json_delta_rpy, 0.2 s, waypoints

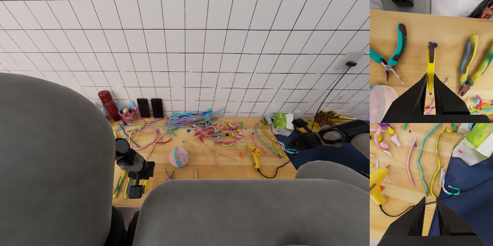R 413 -500 108, 37 9 -92, 24 -97 0, 23. L 276 248 46, 1 1 -100, -2 100 1, 14. Base. Camera 63 60 631, 70 0 -71, 0 -100 -1

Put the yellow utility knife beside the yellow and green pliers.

{"right": {"position": {"x": 0.0, "y": -0.1, "z": 0.0}, "grip": 0.27}, "left": {"position": {"x": -6.9, "y": 6.6, "z": -8.4}, "rotation": {"roll": 0.4, "pitch": 0.6, "yaw": -0.5}, "grip": 0.00}}
